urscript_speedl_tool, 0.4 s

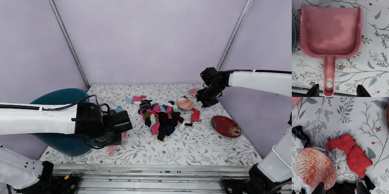R 329 454 473, 2 94 35, 37 32 -87, 39. L -156 466 253, -5 94 35, 99 1 11, 47. Camera 579, -1 64 77, 100 1 0

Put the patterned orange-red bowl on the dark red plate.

speedl(in_tool([-0.005, -0.036, 0.007, -0.06, -0.11, -0.11]), a=5) # right
rq_move(149) # right
speedl(in_tool([0.000, -0.002, 0.000, 0.01, 0.00, 0.01]), a=5) # left
rq_move(128) # left
